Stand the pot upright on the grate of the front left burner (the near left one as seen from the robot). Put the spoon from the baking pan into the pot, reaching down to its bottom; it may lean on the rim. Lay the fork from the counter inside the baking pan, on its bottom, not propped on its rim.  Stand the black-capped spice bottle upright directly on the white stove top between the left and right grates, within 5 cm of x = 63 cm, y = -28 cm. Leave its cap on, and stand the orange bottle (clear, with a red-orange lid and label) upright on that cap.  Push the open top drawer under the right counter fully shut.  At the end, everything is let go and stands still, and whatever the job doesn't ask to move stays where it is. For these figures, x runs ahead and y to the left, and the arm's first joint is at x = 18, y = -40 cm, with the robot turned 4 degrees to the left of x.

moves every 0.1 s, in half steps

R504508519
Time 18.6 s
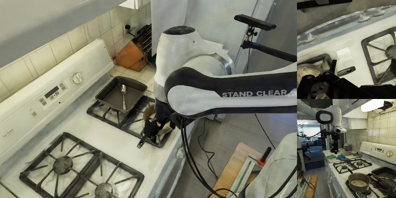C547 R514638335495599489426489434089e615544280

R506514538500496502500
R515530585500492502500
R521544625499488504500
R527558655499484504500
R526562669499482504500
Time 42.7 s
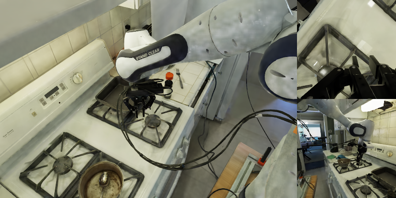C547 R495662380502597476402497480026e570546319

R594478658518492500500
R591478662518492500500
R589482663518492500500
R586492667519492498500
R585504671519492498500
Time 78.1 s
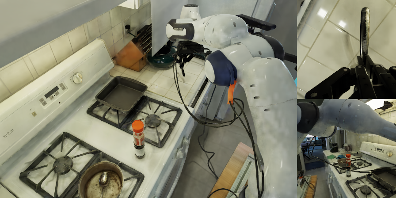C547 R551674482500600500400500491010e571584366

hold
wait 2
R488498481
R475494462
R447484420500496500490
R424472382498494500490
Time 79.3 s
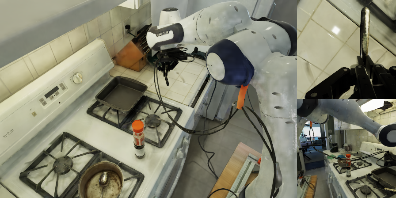C547 R522669453501600500401501485010e563565347

R352492406500494502490
R343500431500494500490
R336504452500494500490
R329506469502494500490
R324510482500494498490
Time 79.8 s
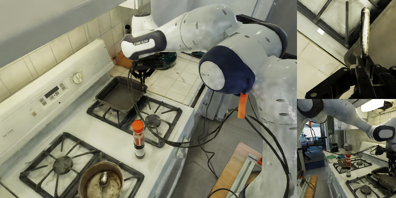C547 R490667437499600501402499479010e555566342

R331526487498494498490
R338538491497494495490
R381574502
R422602510
R462612517
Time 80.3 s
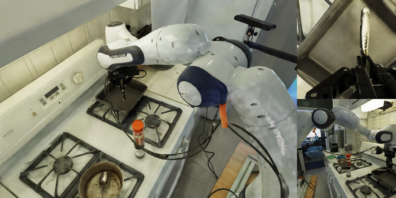C547 R467677432500600500403500475010e544578344

R483608521
R487582524
R485560521
R486540518
R485530515
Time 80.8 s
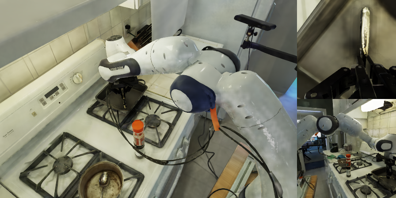C547 R467690433502600500403502475010e541586347

R485518513
R485512513
R485510513499504504518
R487510514499504504518
R487510512499502504517
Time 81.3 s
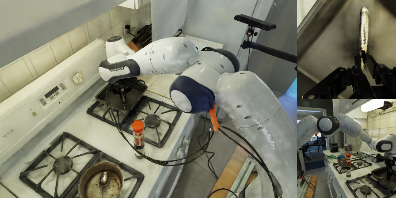C547 R466691433502600501403502475020e540587347

R488512510497502504508
R488510510
R490508508
R495504503
hold
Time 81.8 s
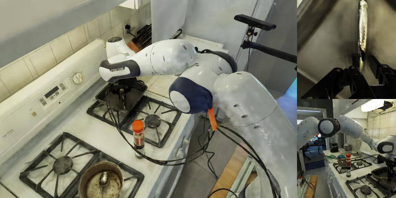C547 R465693436500600501403500476028e540590349

R499496494
R501496494
R504496493
R503498495
R503498495
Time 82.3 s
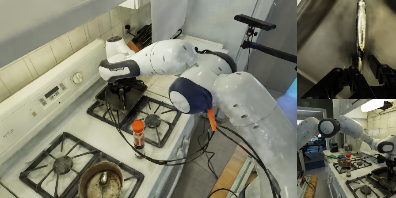C547 R465692435500600500403500476028e540590349

R503498496
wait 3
R502474498
R502452498
R506402499
R513358499
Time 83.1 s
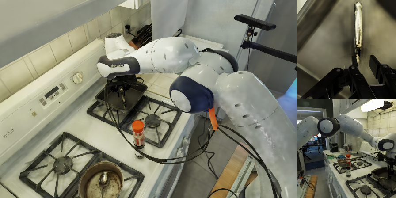C547 R464686435500600499403500476028e542587348

R559366502507490504500
R565404501509488504500
R613438497513478507500
R650476494520468510493
R686498492526460514493
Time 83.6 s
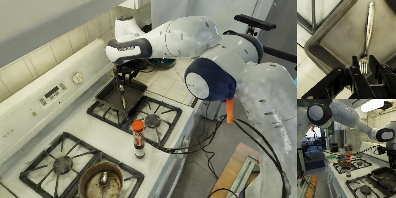C547 R476669439493600506405496468023e551571344

R710506482527456516492
R719506470527454516500
R713504458527452518494
R703500456527452520500
R696496459528452520493
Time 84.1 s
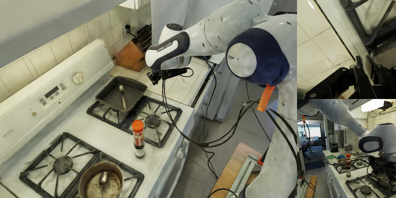C547 R514672442479596516417491445013e570555337

R685494465531454519500
R637490469526466512500
R630490474527468510500
R588490478523474505500
R605492485525472507500
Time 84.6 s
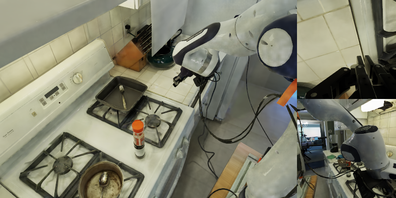C547 R539673439465591521430489429010e583549333

R588494488522476503500
R618500492523472505492
R592498489520478502492
R619502488521472506495
R635522487524472511500
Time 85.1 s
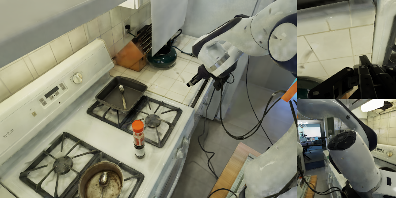C547 R557674440456586526441494420002e589548333

R660542488529472516500
R663580491528490520500
R654612497528506522490
R623648499524514521497
R596670500523518519498
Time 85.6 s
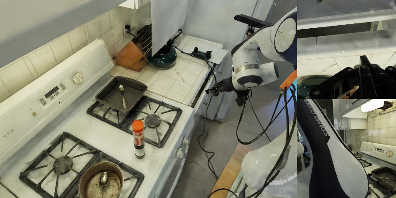C547 R584688440442571541440497420000e600553341

R564678505514512509500
R545678509508504502500
R522668513
R507656516504496493500
R492624517502496492500
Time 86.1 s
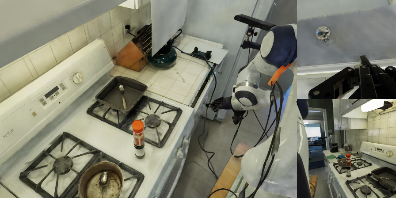C547 R589716441440565547437497423000e606570359

R482596519502496492500
R469562522502498492500
R463538523502498492500e462530525
R454526525500498490500e451520518
R500500500500500500500
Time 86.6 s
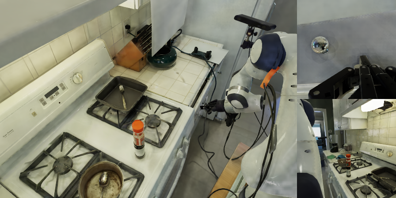C547 R583723446440564548437497423000e605578365

R500500500
R505500495
R510504492
R508508489
R508508489e511500498
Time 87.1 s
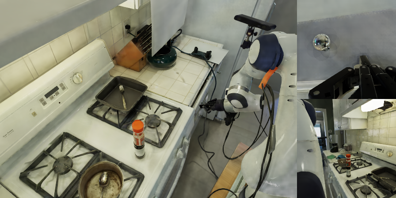C547 R582722447438562548437497423000e604578366

R508508489e511500498
R499510494
R491512496
R481512502
R474512507
R462512515
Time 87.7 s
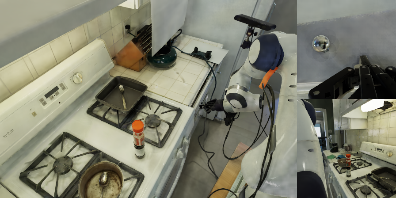C547 R582723447439563548436497423000e603578366

R450512522e469516512
R441512529e462518515
R436514532
R441514529
R450514522
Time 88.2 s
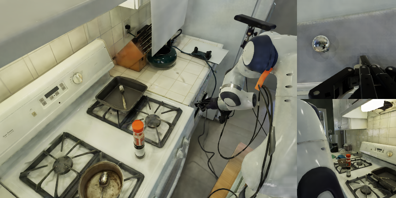C547 R575723450439563548436497423000e599579367

R461514519
R470514514
R477512514e470514508
R477512514e468512508
R479512512
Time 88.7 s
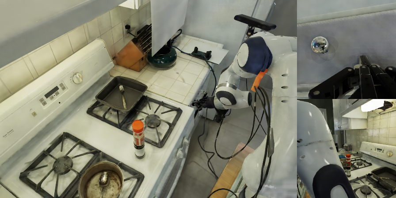C547 R571723452439564548437497423000e596580368

R481510510
R484510509
R488510508
R491510506
R493508505
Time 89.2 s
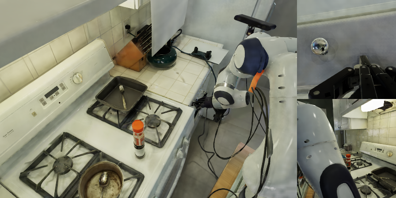C547 R569724453439564547437497423000e594581368

R497506504
R497502504
R497500504
R498498502
R496498501
R496498501
R496498501
R496498501
R496498501
R496498501
R496498501
R517496489
R535494477
R576478448502500500514
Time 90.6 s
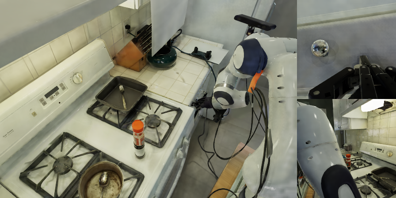C547 R570725453440565547436497423002e594581368

R617460420502500500512
R621428407502498502540
R610396402504496503540e540396427
R577390416504496503540e524398423
R546398424504496503540
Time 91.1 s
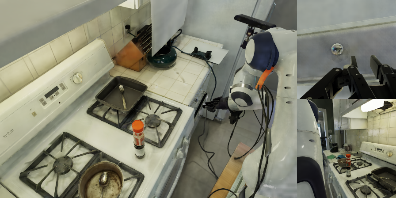C547 R589717445441565549435498424034e599573363

R517426436501496504540
R504454444499496504540
R502472451497496504540
R505482456497496504533
R508484461497496504524
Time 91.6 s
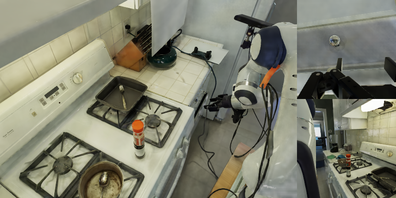C547 R588711442441564549436499424077e599567359

R510484463497496504515
R510482469500498502507
R508484479
R502488488
R501494496
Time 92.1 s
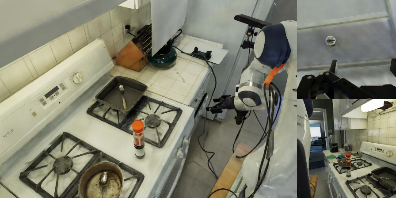C547 R590709437440564548436497423089e600565356

hold
R500504502
R499506504
R499506504
R499506504
R499506504
R499506504
R501506504
R502506502
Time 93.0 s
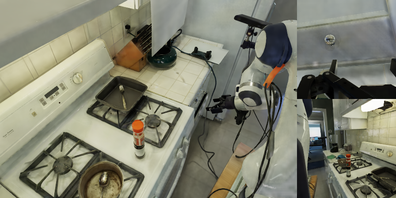C547 R590709437439564548436497423089e600565356

R504506503
R502506502
R501506504
R501504504
R501504504
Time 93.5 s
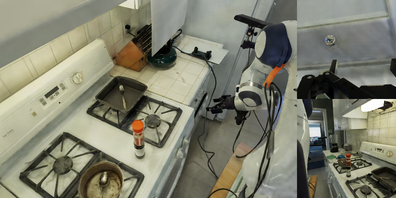C547 R590709437439564548437498423089e600565356

R501502504
hold
hold
hold
hold
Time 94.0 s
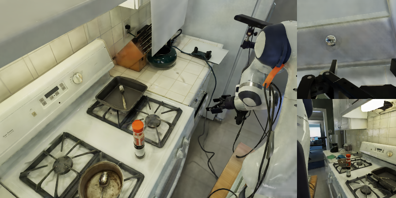C547 R590709438439564548437498423089e600565356

hold
hold
hold
hold
hold
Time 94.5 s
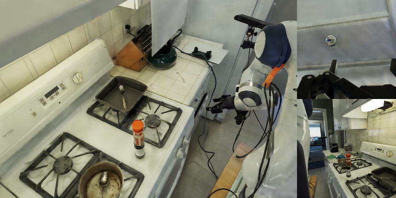C547 R590709438439564548437498423089e600565356

done
